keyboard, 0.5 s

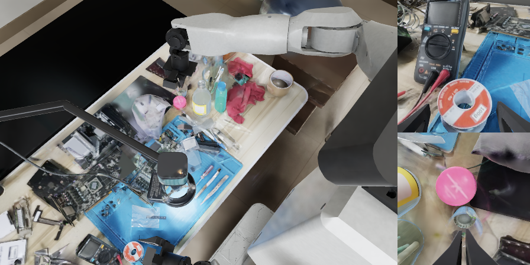R -63 878 609, -2 98 -18, -94 4 33, 4. L -174 912 47, -90 34 26, 28 1 96, 68. Camera 941, 0 90 43, 100 0 0

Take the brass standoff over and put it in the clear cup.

R> f18 s1 x3 L> a7 f2 w2 q1
